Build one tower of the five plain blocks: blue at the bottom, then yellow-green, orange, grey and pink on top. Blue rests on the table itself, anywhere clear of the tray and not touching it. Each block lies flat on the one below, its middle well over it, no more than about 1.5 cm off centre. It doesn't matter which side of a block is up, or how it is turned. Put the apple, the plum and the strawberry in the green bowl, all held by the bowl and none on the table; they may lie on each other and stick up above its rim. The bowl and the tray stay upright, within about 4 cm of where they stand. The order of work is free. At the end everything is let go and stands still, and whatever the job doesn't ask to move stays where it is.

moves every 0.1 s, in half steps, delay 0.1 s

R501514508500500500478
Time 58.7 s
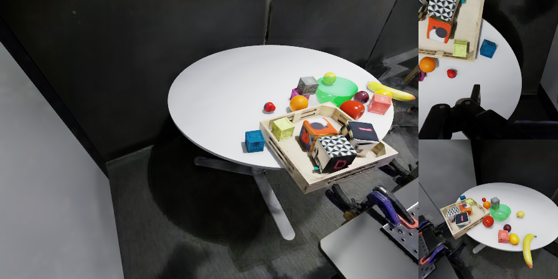C545 R545518338480596518412490453088e648456246

R503528518499500498478
R508560538497500497481
R510586559497500497492
R516616582496502495500
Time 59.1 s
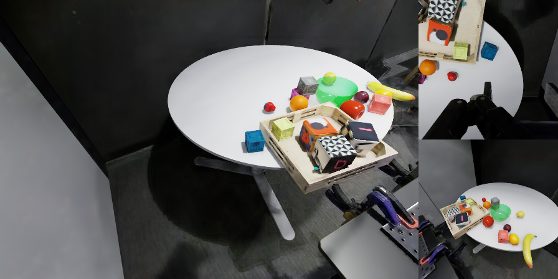C545 R545523340481597517412491454065e647456248

R521638600495500493500
R523648610493500490500
R522652612493500488500
R520652613491500489500
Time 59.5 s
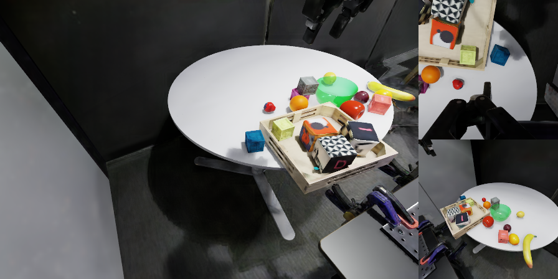C545 R549542351485598513411492456066e639452258

R517650615491500489500
R517648615491500489500
R514646618490500487500
R509652612491500489500
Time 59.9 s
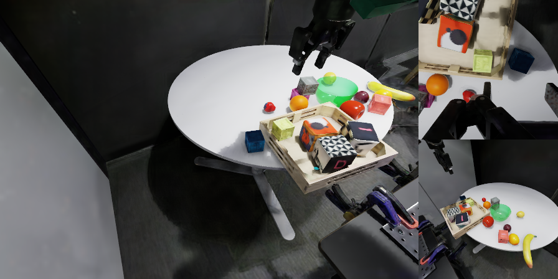C545 R553565365491599508409495458066e629451277

R504658605489500489500
R499662583490500491500
R495662565492500492500
R494648546495502493500
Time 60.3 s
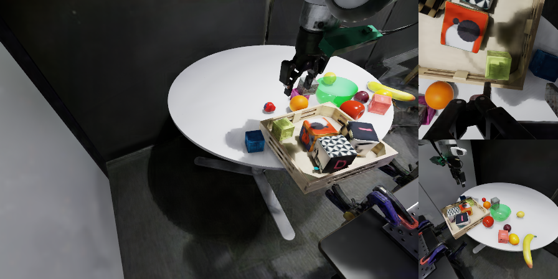C545 R555588377497600502409498458066e619456298

R493632534498502494500
R491606525
R491586524
R492560521
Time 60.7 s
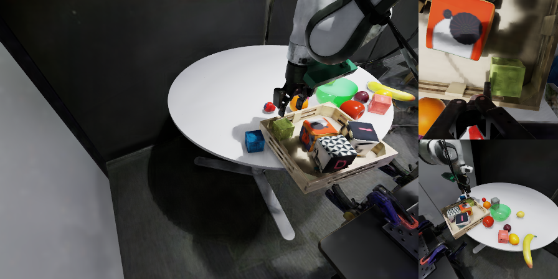C545 R556608379499600498409499458066e612464313

R493542518
R494522518
R496508517
R496500517
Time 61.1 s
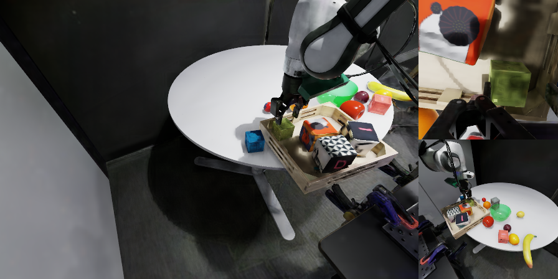C545 R555615380499600498409499458066e610468318

R497496514
R498496512
R498498505
R501500502
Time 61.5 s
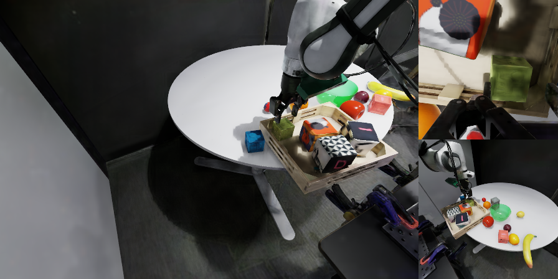C545 R554615382500600500409500458066e609468318

hold
hold
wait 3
R504524498498508501500
R504542500498514501500
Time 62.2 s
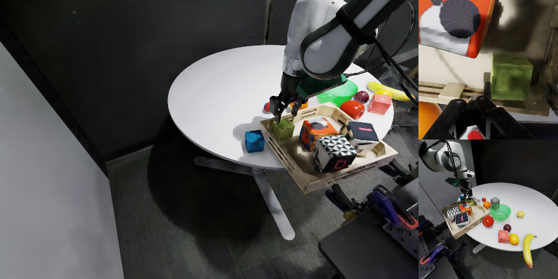C545 R555615382500600500409500459066e609468319

R507554501498516501500
R504546500500512500500
R501540502500508500500
R496530502
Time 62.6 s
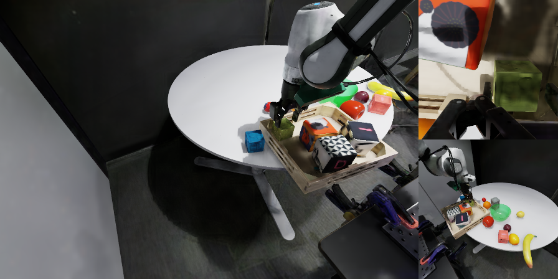C545 R556621382500600500406500465066e607471321

R495526504
R495522504
R496522506
R496520506
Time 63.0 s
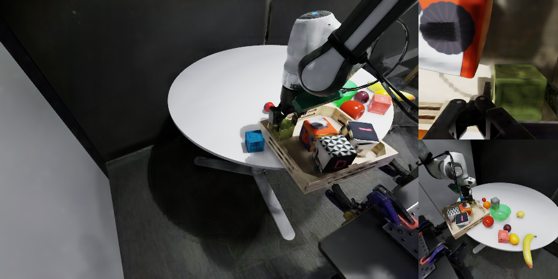C545 R556625381500600500406500466066e606473323

R498520505
R497520503
R497514503
R497508503
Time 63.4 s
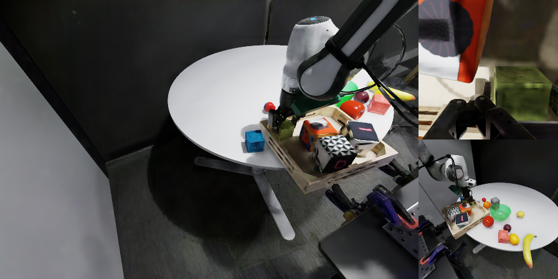C545 R556628381500600500406500466066e605475324

R497504503
R498500505
R497500503
hold
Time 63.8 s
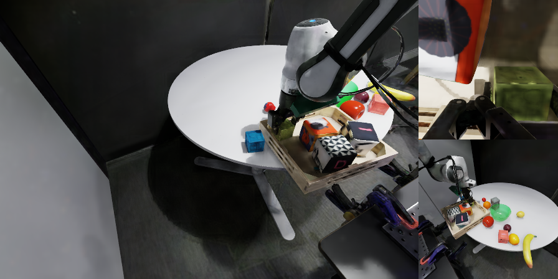C545 R556629382500600500406500466066e604476325

hold
hold
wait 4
R502498499499500498460
R502498499499500498460
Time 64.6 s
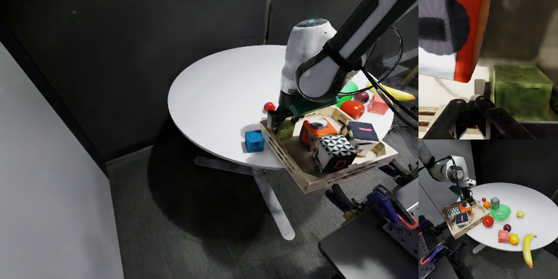C545 R555629382500600500406500466064e604476325

R502498499499500498460
R502498499497500499460
R501500497497500499460
R501500497497500499460
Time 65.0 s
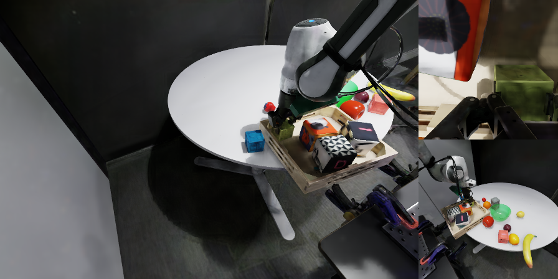C545 R555629382500600500406500466046e604476325

R501500497498500501460
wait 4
R501482497
R501464497
R501430497
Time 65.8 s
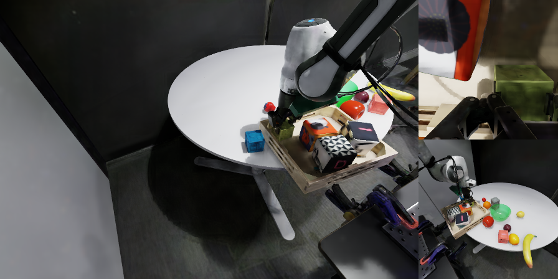C545 R555629382500600500406500466046e604475325

R501398497
R498380494
R497376488
R475392472499506503490
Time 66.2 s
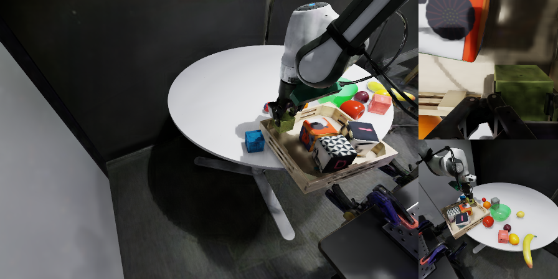C545 R555619384501600500406501467046e607471321

R453412457499510503490
R424442439499520503490
R398462430498528501490
R390484432498530501490
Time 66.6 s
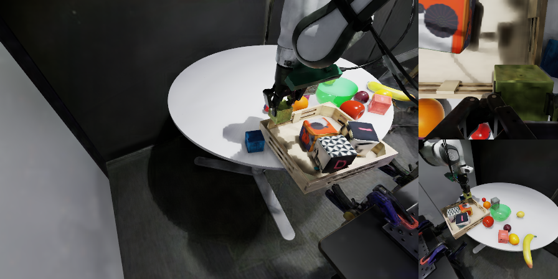C545 R548607381500600500404500472046e608466315

R389496439498530501490
R409518456499526503490
R428536470499522503490
R457550486498514501490
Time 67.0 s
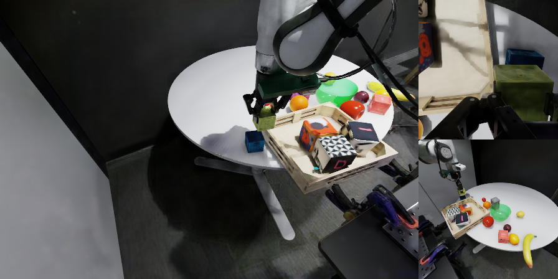C545 R533606371500600500401501484046e603467312

R473556498499510503490
R483548507501506502490
R488538512
R488522512
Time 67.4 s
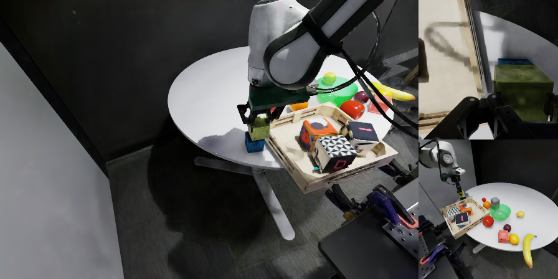C545 R530614369502600498401501489046e599471315

R487508510506502504490
R488502507506500504490
R487498506506500504490
R489498505506500504490
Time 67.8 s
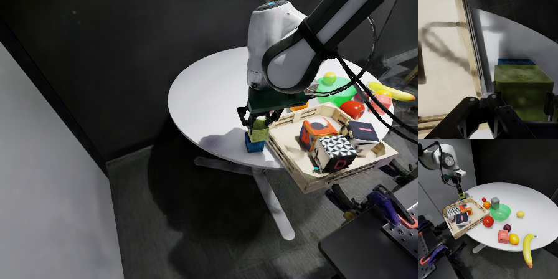C545 R530616369501600497401501489046e598472316

R490498507506500504490
R493500505
hold
hold
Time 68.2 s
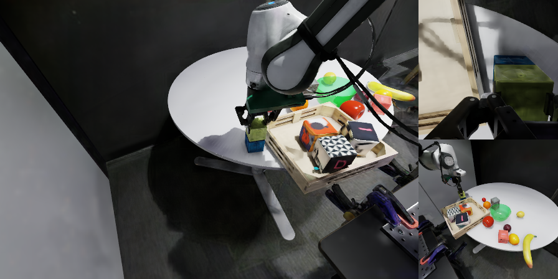C545 R528615370500600500401500489046e597472316

R504502498
R506502498
R506500498
R504500498
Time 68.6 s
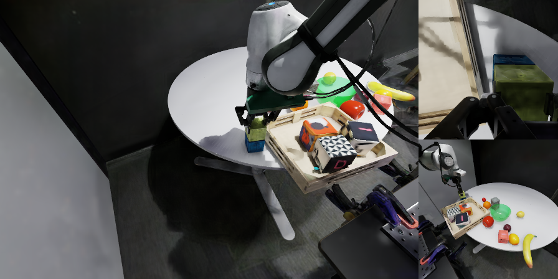C545 R528616370500600500401500489046e597473315

hold
hold
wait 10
R500496500500502500540
R500494500500502500540
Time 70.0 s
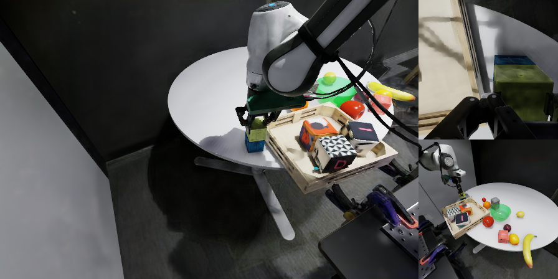C545 R528616370500600500401500489046e597472315

R500494500500500500540
R502496499500500500534
R501498497497500499525
R503500497497500499515
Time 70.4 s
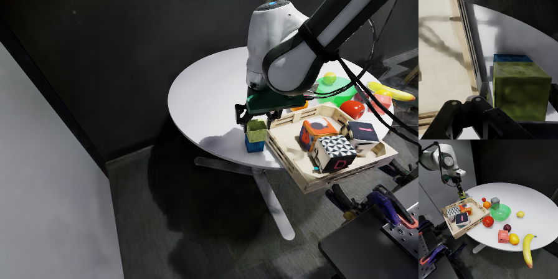C545 R528615370500600500401500490077e597472315

R503500497497500499506
hold
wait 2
R500500496
R500500496
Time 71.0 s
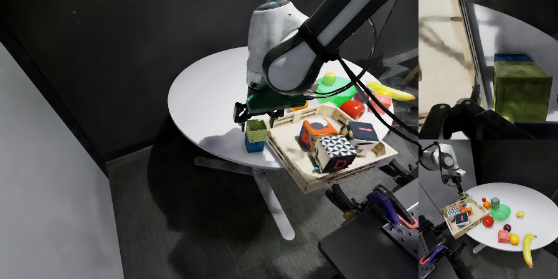C545 R529615371500600500401500490088e597472315

hold
hold
hold
hold
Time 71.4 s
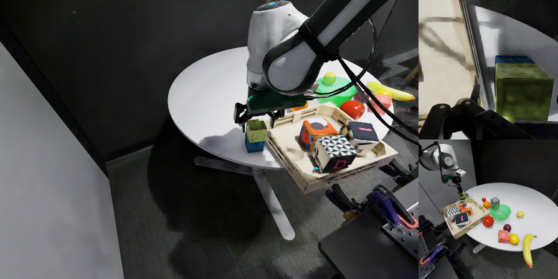C545 R529616370500600500401500490088e597472315

hold
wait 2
R498482501500500500487
R499468503500500500487
R503442512500500500490
